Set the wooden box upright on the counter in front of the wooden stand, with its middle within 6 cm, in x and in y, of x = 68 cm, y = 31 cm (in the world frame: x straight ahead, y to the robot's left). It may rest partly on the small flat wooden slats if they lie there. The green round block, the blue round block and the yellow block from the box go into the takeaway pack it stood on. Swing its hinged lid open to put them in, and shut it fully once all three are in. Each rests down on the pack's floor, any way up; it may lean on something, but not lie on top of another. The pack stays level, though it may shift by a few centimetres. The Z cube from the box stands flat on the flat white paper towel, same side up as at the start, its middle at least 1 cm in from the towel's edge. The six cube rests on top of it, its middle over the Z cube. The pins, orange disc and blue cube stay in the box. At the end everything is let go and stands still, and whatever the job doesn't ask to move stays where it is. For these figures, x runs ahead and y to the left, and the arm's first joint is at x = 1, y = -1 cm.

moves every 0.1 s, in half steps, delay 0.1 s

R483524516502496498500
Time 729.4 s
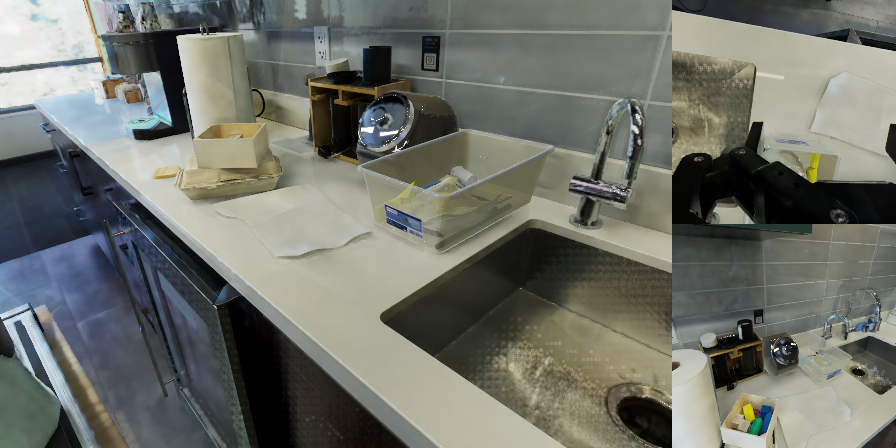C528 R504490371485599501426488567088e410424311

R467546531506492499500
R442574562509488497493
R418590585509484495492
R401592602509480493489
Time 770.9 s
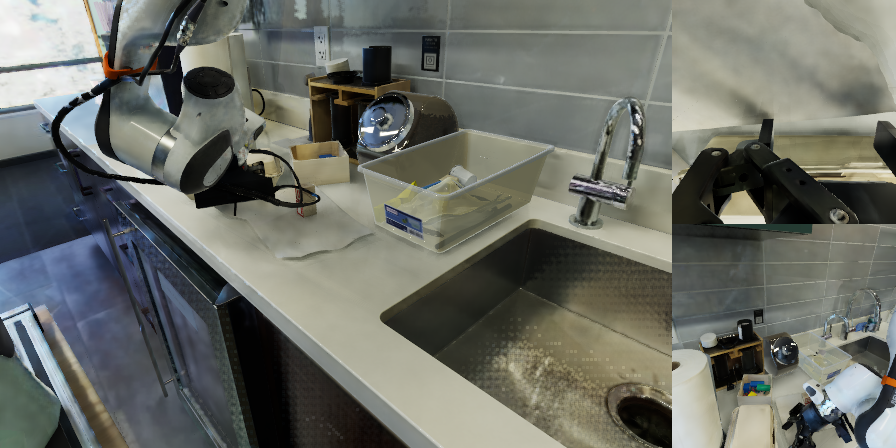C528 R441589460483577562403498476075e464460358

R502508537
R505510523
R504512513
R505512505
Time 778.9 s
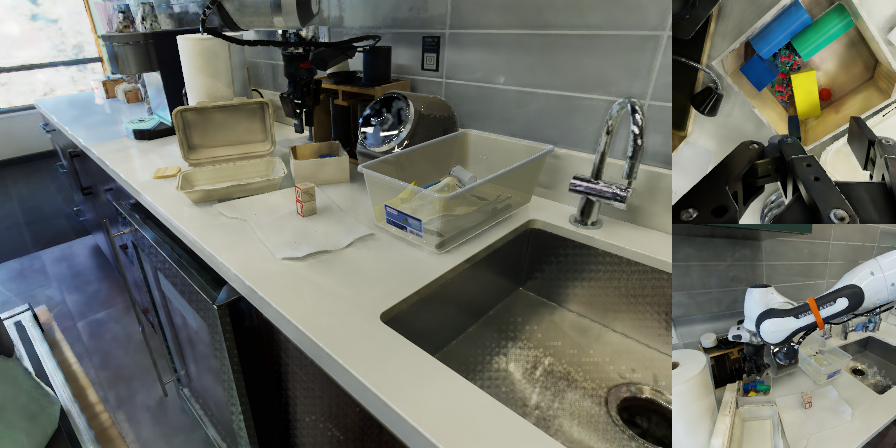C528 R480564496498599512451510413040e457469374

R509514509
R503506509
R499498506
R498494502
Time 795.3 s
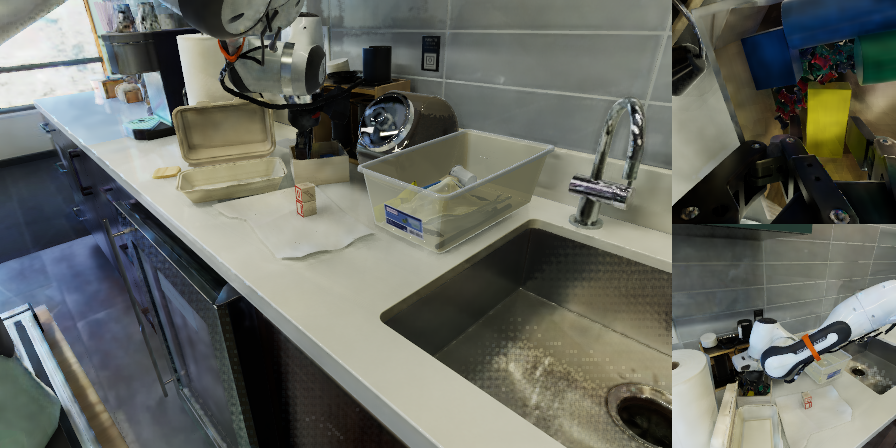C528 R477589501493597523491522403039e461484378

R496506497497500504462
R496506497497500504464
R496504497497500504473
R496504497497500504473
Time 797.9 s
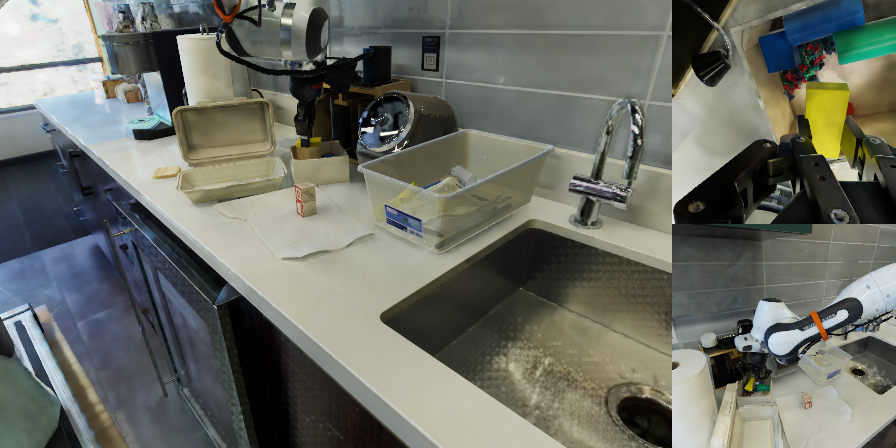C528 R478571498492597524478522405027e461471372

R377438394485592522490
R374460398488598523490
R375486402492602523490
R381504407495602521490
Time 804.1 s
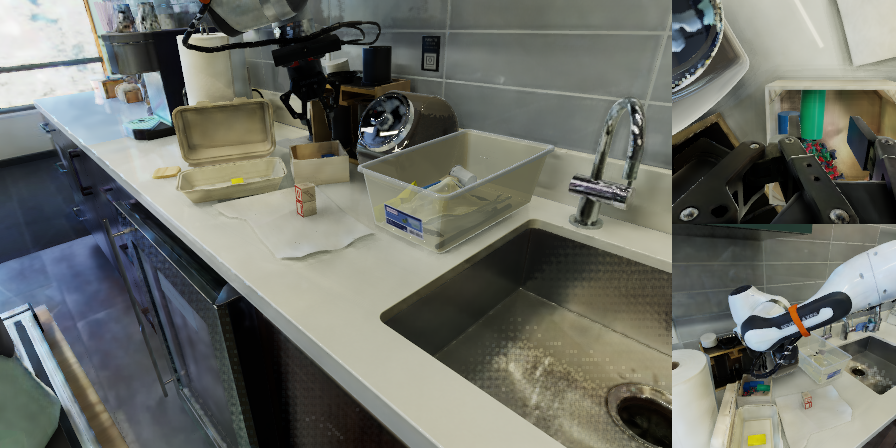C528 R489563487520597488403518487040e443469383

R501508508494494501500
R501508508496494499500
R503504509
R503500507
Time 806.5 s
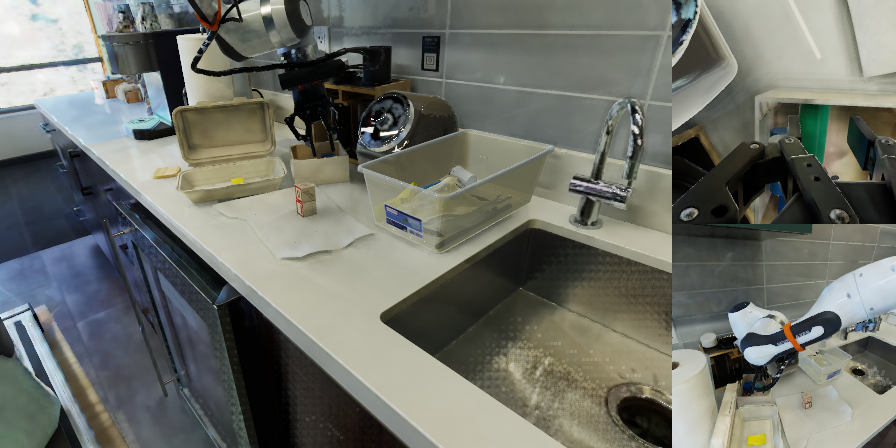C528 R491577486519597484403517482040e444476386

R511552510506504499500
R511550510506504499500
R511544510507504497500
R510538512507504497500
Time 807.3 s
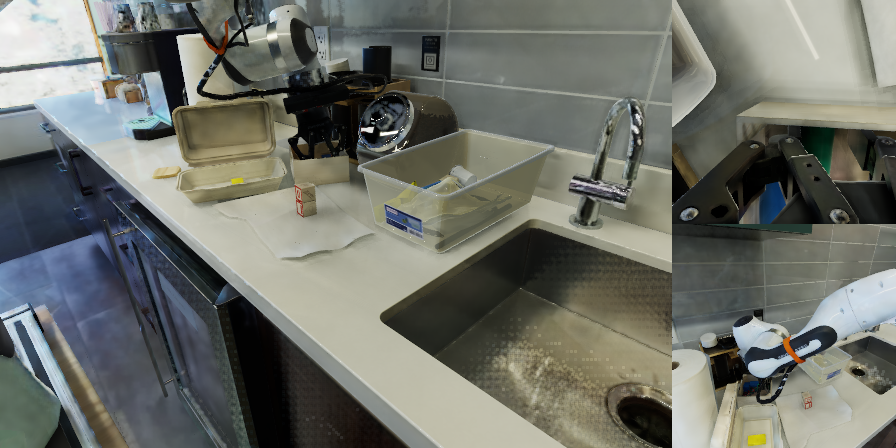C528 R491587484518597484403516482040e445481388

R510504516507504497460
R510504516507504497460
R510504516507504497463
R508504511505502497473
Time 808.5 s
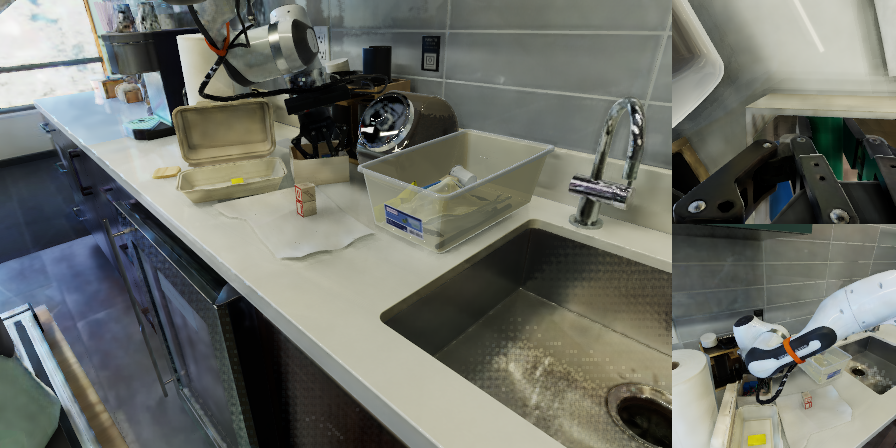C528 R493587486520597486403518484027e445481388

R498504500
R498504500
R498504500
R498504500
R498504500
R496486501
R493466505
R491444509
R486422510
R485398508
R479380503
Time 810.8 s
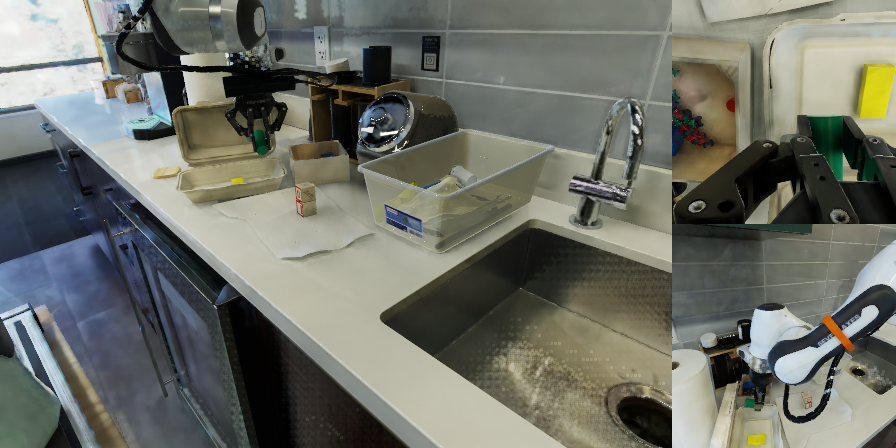C528 R455570484499599513403502476027e442452371

R487546478501494504490
R496540489
R501538492
R505536495
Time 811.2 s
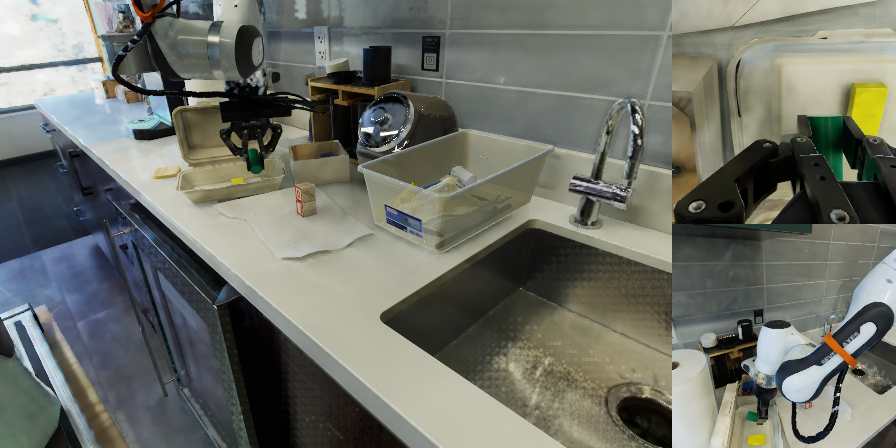C528 R451582481494599516403499475027e444455373

R507528497499496496490
R508520499499496496490
R508506499499496494490
R510494498499496494490
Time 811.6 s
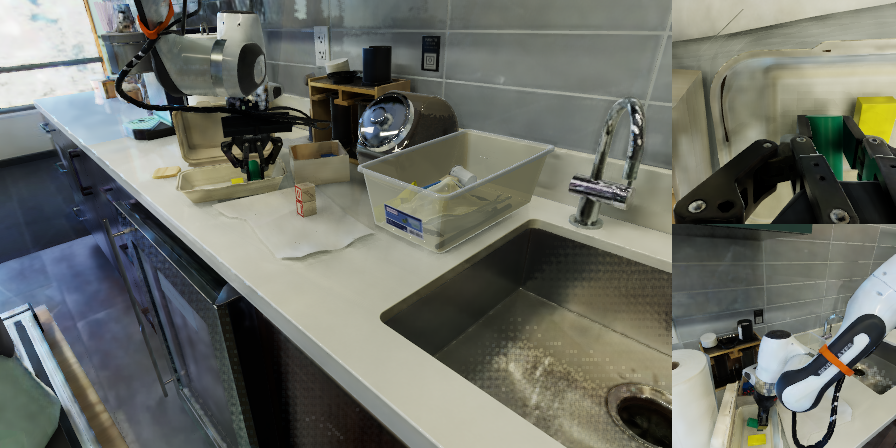C528 R450588481493599516403497475027e445458375

R511490496499496494490
R511490496497496493490
R513490494497496493490
R511490494497496493490
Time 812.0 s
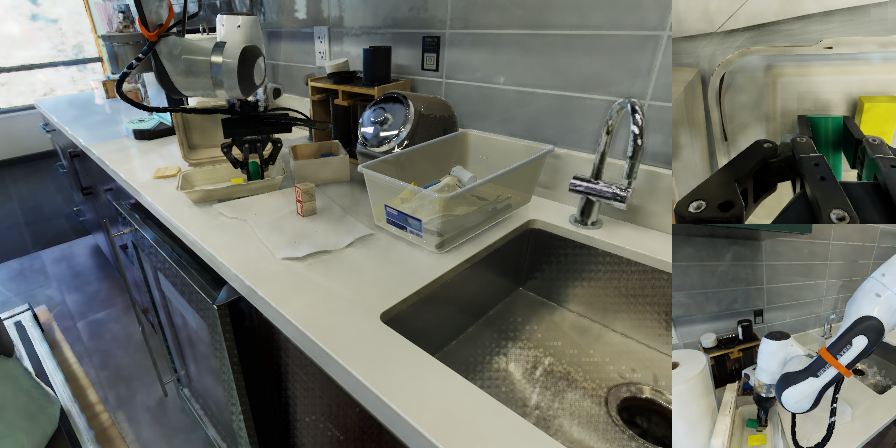C528 R450588482494599516403498475027e444458375

R511490492497496495490
R509490491
R508490489
R504490488
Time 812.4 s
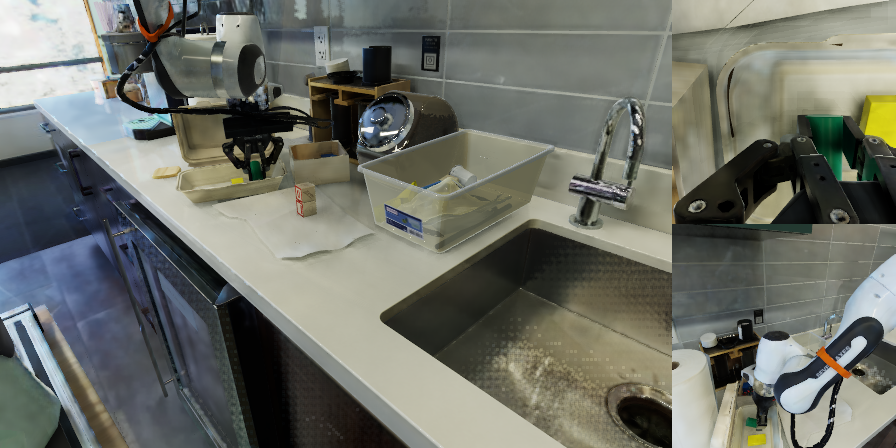C528 R451588482495599516403500474027e443458376

R500490490
R495492493
R495496495
R495500495
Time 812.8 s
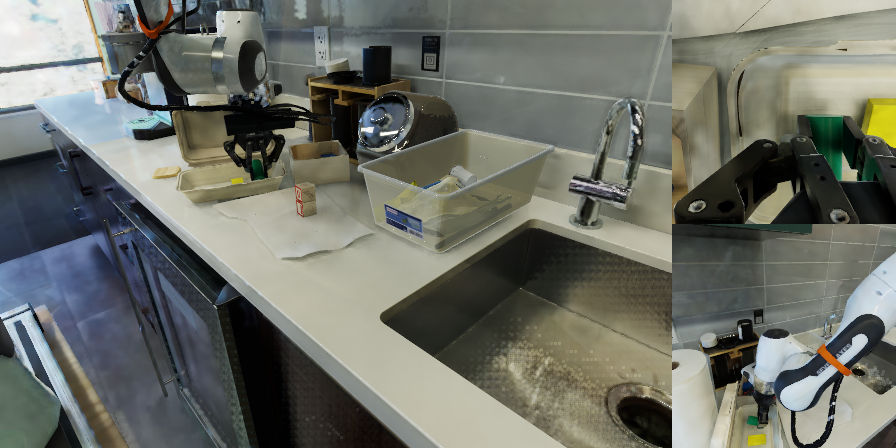C528 R452587482496599515404500473027e443458375

R495502495
R497502495
R496502497
R498500498
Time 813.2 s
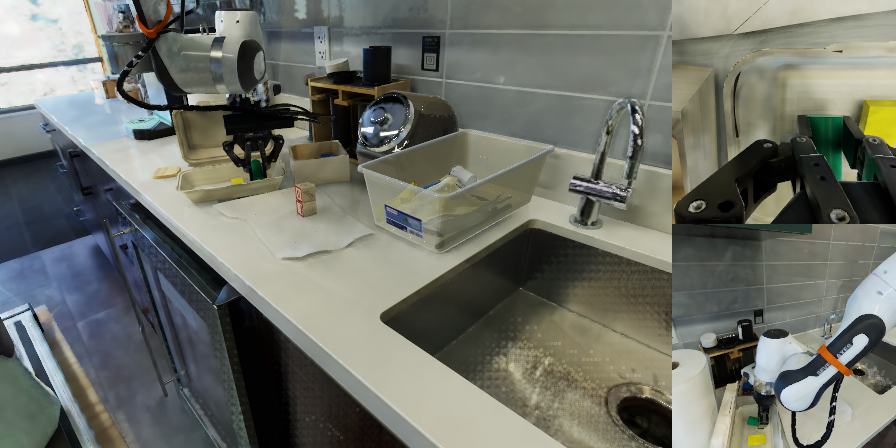C528 R451587481496599514404500473027e443457375

hold
hold
hold
hold
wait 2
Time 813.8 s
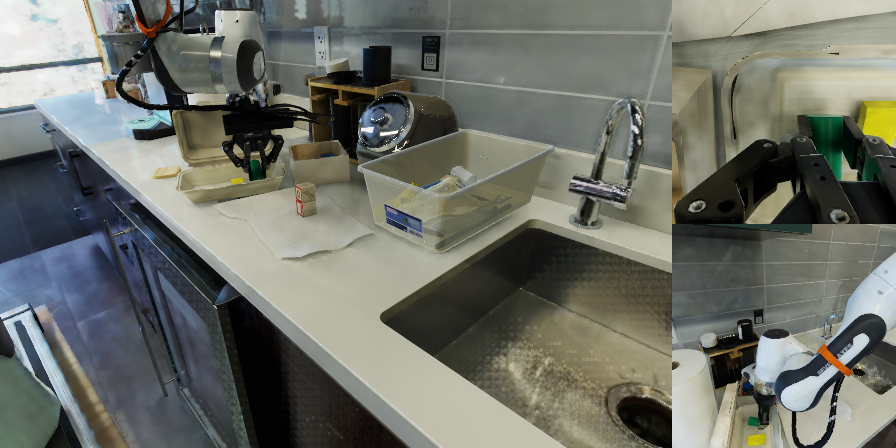C528 R451587481496599514404500473027e443457375

hold
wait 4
R498500502502500500514
R498500502502500500514
R500500502502500500514
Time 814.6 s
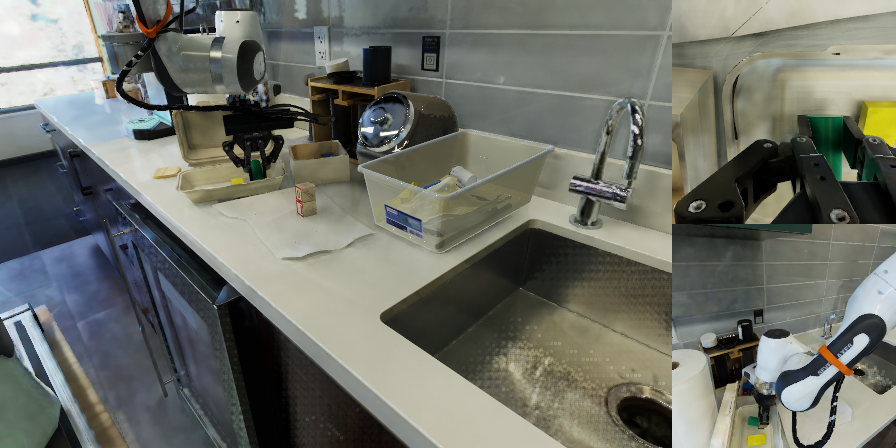C528 R451587481496599514404500473027e443457375

R500500500500500500507
R501472494
R502446490
R504420484
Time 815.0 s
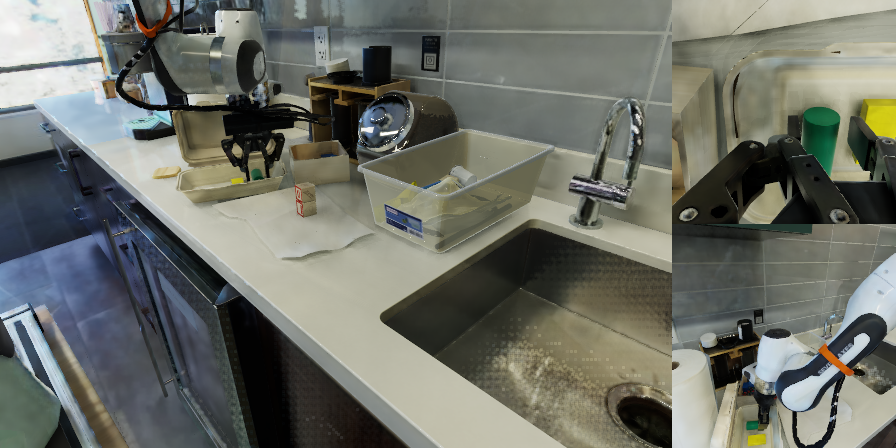C528 R451586481496599516404500473041e443456374

R506402477
R529394480493502491500
R552390488490506486500
R587414511489510480500
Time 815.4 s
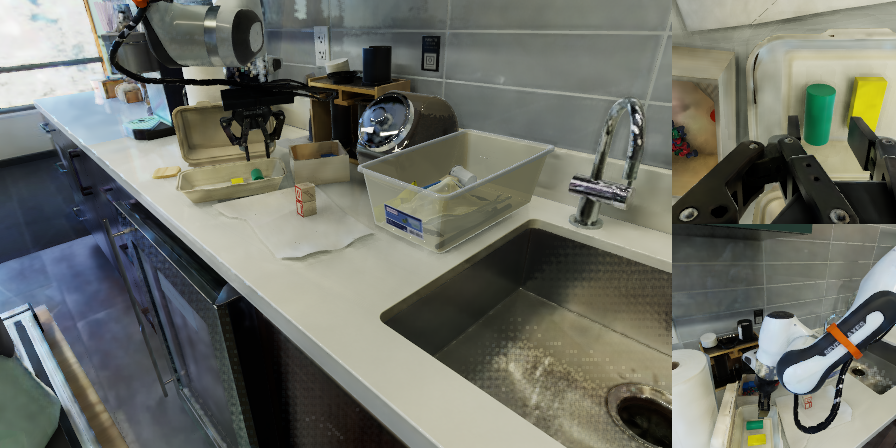C528 R454572481497599517404502474041e441450370

R618438536488514474500
R640478562486516470500
R649510582485516467500
R638542592486516470500
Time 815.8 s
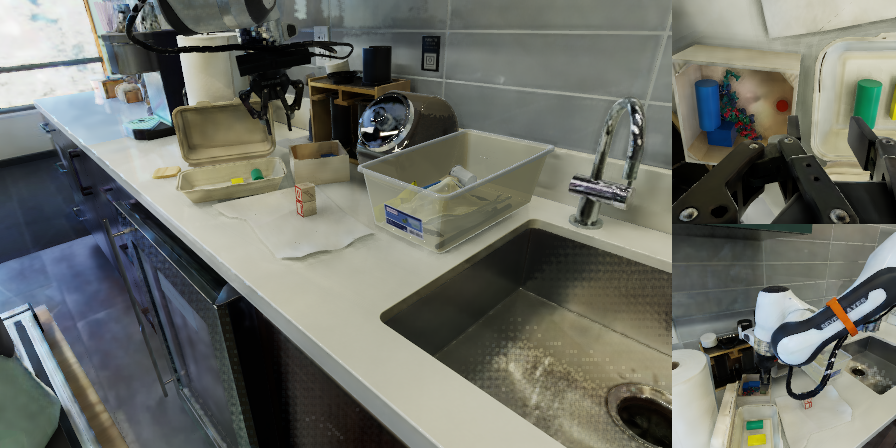C528 R467561482507599513403510477041e439447368

R627564596488514474500
R601570582489512478500
R580566569493510483500
R555546551494510487500
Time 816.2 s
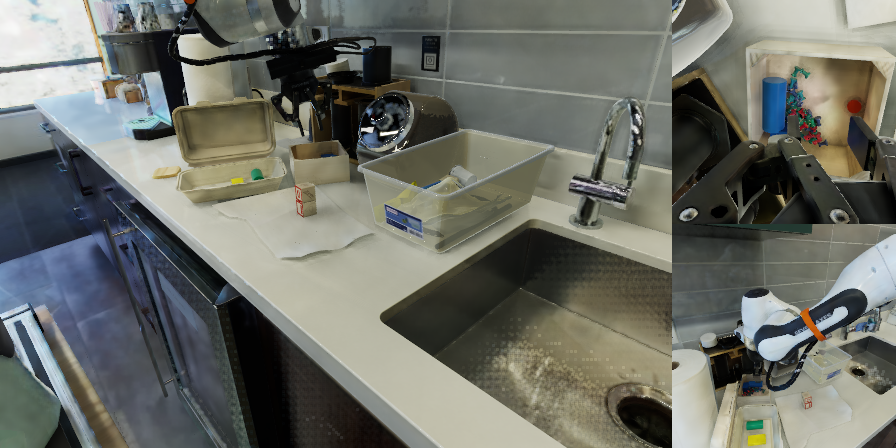C528 R484564492518598508404519480041e442460378

R537528536496508489500
R525514524496506489500
R520506515496506489500
R517506511496506489500
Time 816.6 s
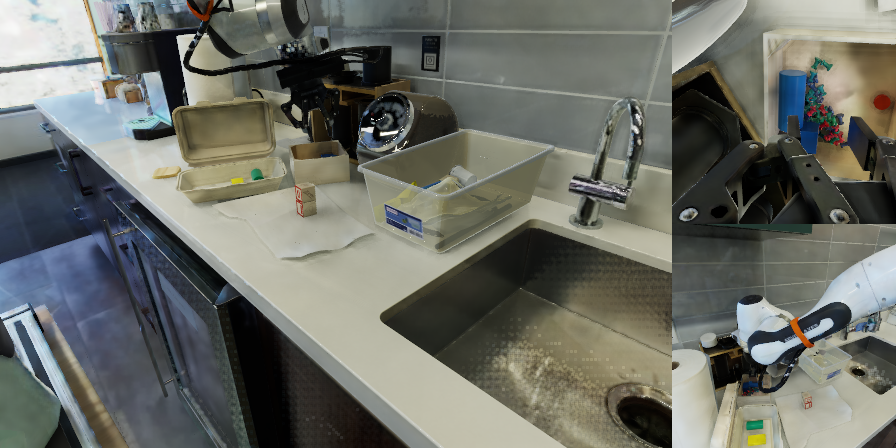C528 R489570497520598507404521482041e443468383

R517508509495506491500
R515508510497506491500
R512504512499504494500
R511498510
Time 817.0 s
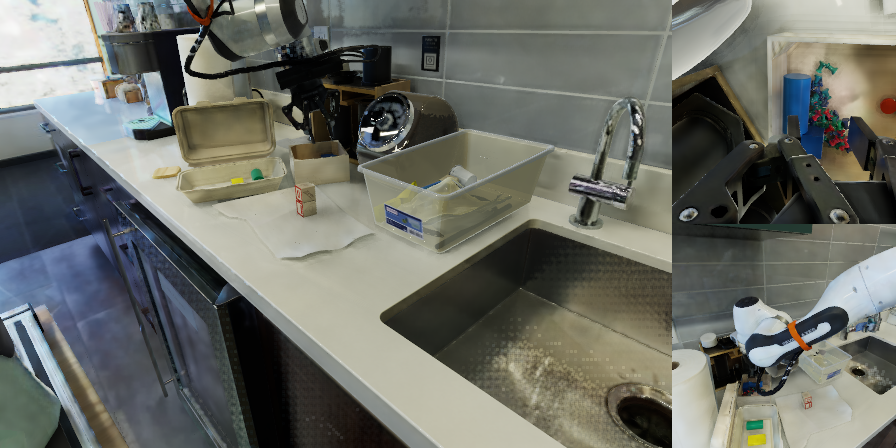C528 R490571497523597505404524483041e442470384

R507494507
R504492503
R500494498
R498498498
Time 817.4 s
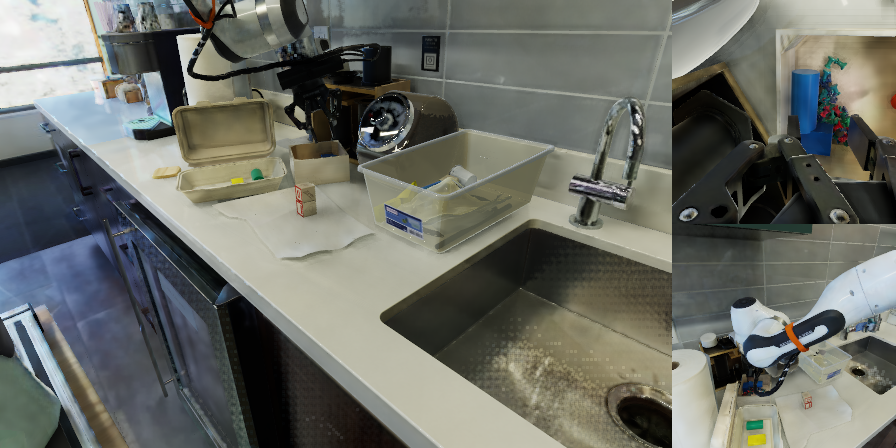C528 R491570498525597505405525484041e442472385

R497500495
R497500495
R497500495
R497500495
R497500495
R497500495
R497500495
R497500495
R496498497
R498498498
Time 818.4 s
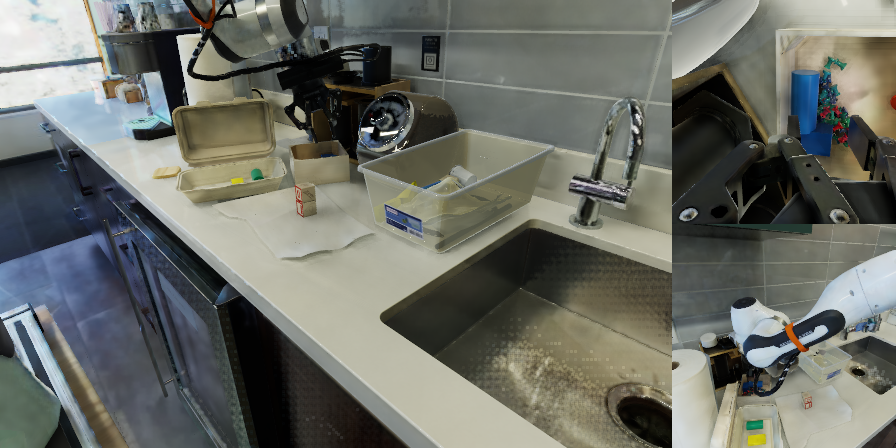C528 R491571498525597504405525484041e442472385

R498496498
R498496498
R500520502
R501544506502496500500
R505566507
R510580512
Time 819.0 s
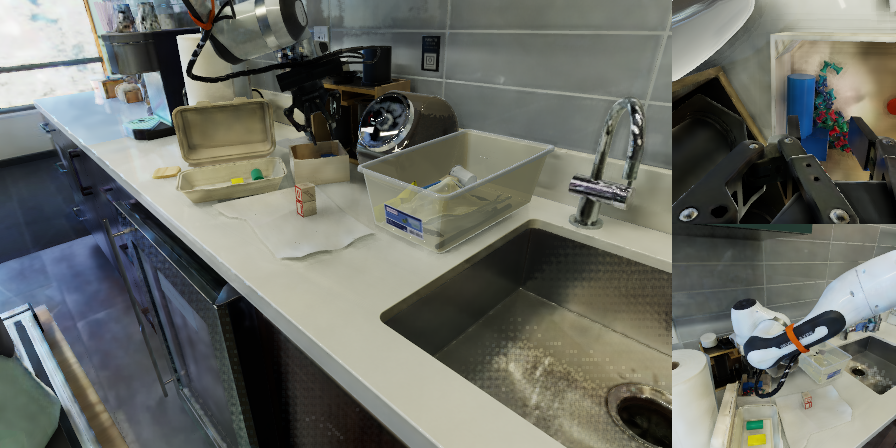C528 R490573497524597504405524483041e442472385

R516580515
R522572517
R521554521
R521538523
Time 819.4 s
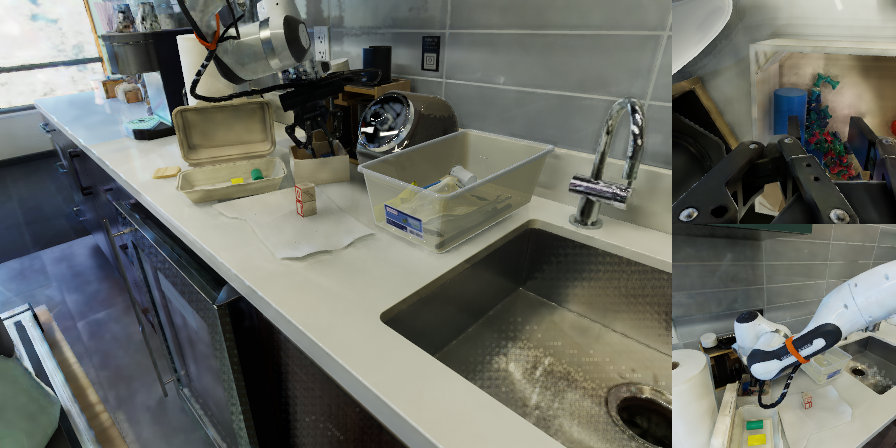C528 R490583496523597503404523482041e443476387

R518524525
R518518525
R516516525
R515516522
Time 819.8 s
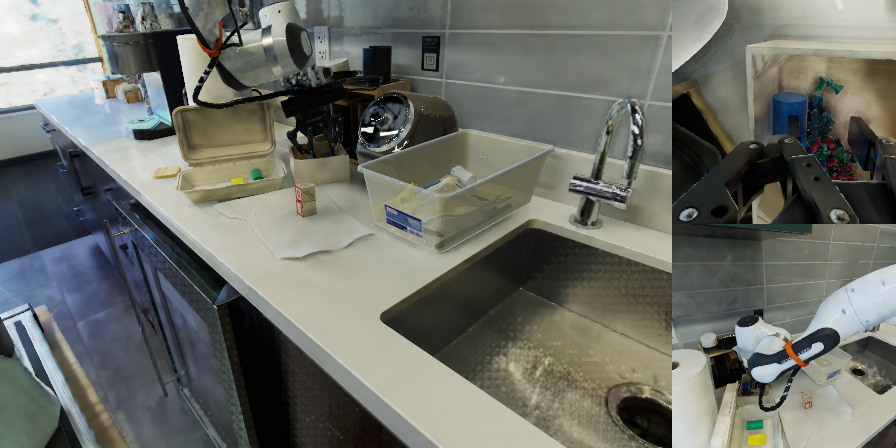C528 R491585496523597503404524482041e443478387

R513514522
R511514522
R503514521
R497514518
R489514517
R486514514
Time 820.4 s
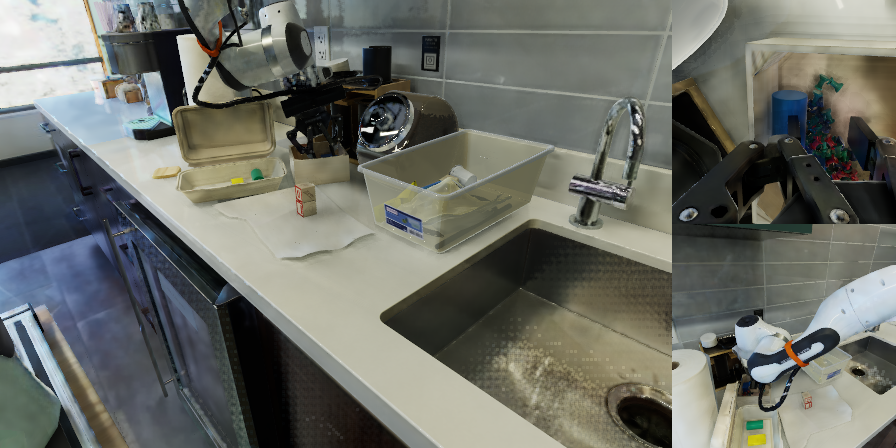C528 R490585497523597504404524482041e443478387

R486514512
R487512508
R495508507
R499504508
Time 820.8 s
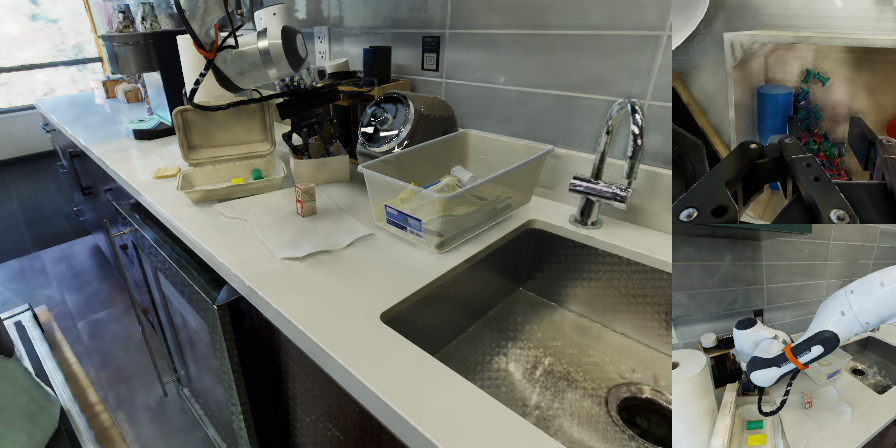C528 R488586497523597504405524481041e442478388

R505494507
R507486507
R509474507
R509466505
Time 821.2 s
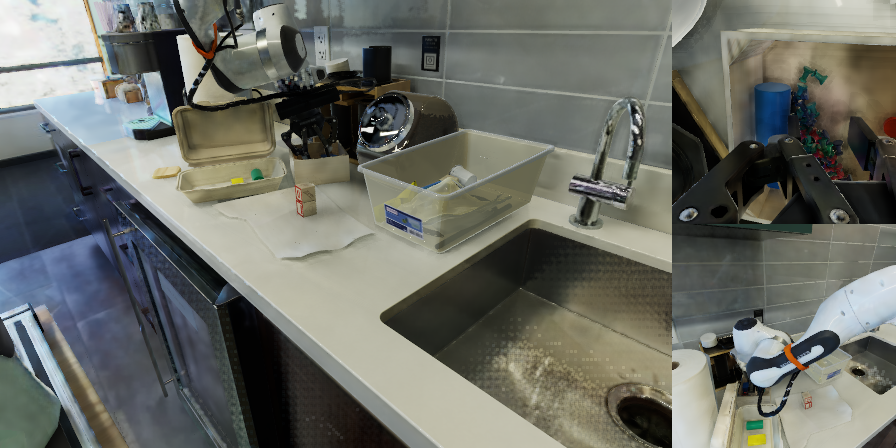C528 R488585498523597505405524482041e442477388

R517472505
R526480504
R534494501
R540502504
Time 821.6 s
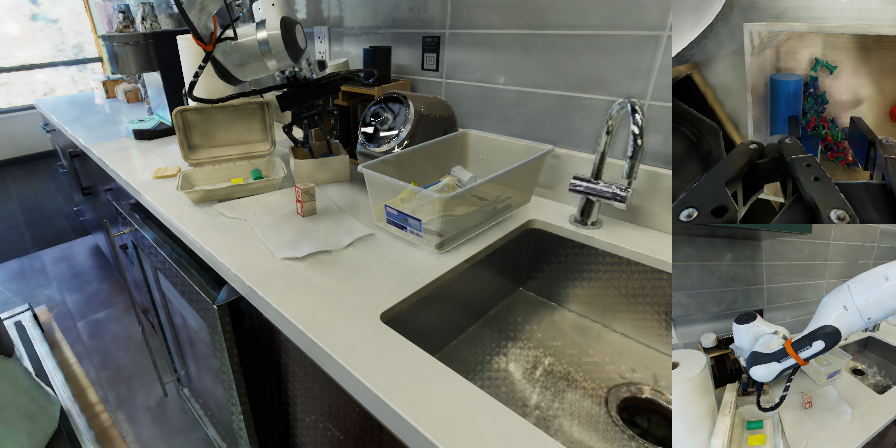C528 R489581499524597506405525482041e442476387

R533508507
R527512510
R516520513
R512524514
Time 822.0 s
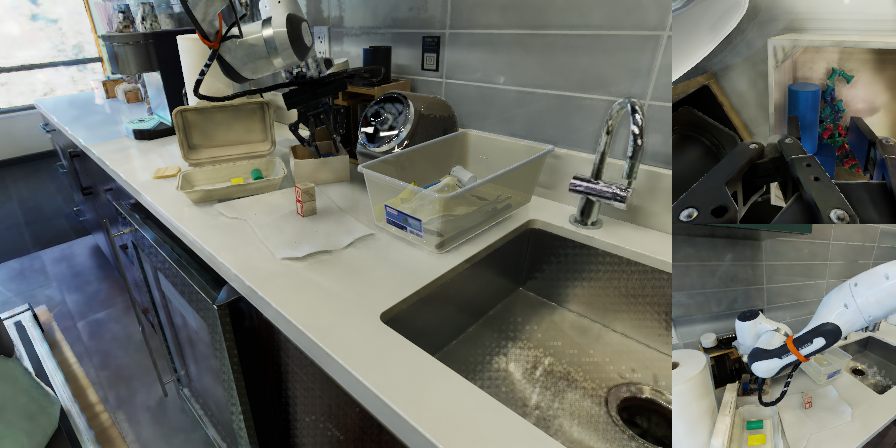C528 R493580498525597506405525484041e443476386

R508526515
R508526515
R507526517
R507526517
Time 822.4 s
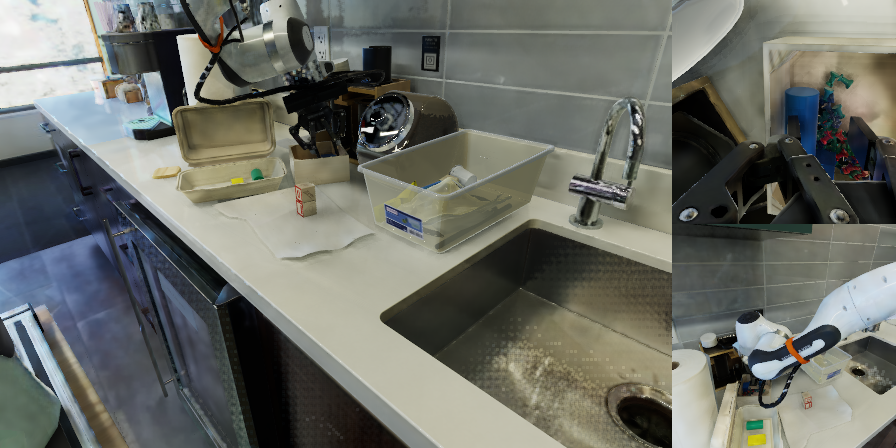C528 R493583497524597505405525483041e444477387

R507526519
R507528519
R507526521
R507524521
